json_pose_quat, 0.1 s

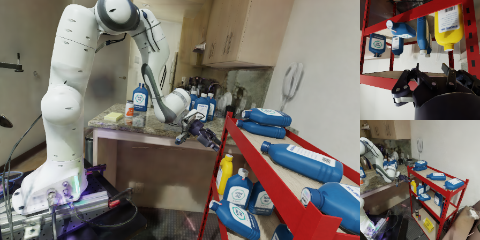R 522 -334 28, 29 -85 -43, 95 32 0, 74. Camera -196 -661 342, 75 61 -27, 66 -74 15
{"arm": {"position": [0.522, -0.334, 0.028], "rotation": [0.434, 0.493, 0.688, -0.309], "gripper": 0.074}}

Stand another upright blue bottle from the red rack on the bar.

{"arm": {"position": [0.522, -0.363, 0.006], "rotation": [0.457, 0.487, 0.664, -0.337]}}
